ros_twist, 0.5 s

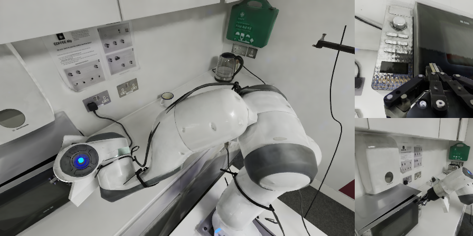R 502 403 228, 68 18 -71, -25 97 1, 0. Camera -16 332 770, 54 -51 -67, -70 -72 -1

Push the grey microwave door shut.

twist: {linear: {x: 0.006, y: 0.000, z: 0.001}, angular: {x: 0.00, y: 0.00, z: 0.00}}
gripper: {position: 0.000}
